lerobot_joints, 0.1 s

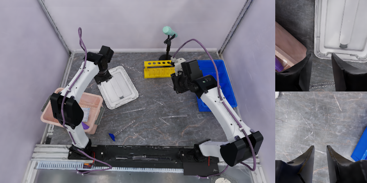R joints 22 75 76 -51 -1 -2, 300 -177 225, 58 27 -77, 42 -91 0, 23. L joints -19 104 101 -73 -23 -48, 362 227 180, 33 29 -90, 54 -84 -8, 33. Camera -154 -13 967, 50 4 -87, 3 -100 -4
{"right_j1.pos": 22.3, "right_j2.pos": 75.3, "right_j3.pos": 76.0, "right_j4.pos": -50.9, "right_j5.pos": -1.1, "right_j6.pos": -1.8, "right_grip.pos": 27, "left_j1.pos": -18.8, "left_j2.pos": 104.3, "left_j3.pos": 101.3, "left_j4.pos": -73.3, "left_j5.pos": -23.1, "left_j6.pos": -47.7, "left_grip.pos": 39}

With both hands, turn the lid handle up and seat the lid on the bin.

{"right_j1.pos": 22.3, "right_j2.pos": 75.3, "right_j3.pos": 76.0, "right_j4.pos": -50.9, "right_j5.pos": -1.1, "right_j6.pos": -1.8, "right_grip.pos": 28, "left_j1.pos": -21.2, "left_j2.pos": 111.3, "left_j3.pos": 107.7, "left_j4.pos": -69.5, "left_j5.pos": -19.6, "left_j6.pos": -46.9, "left_grip.pos": 38}
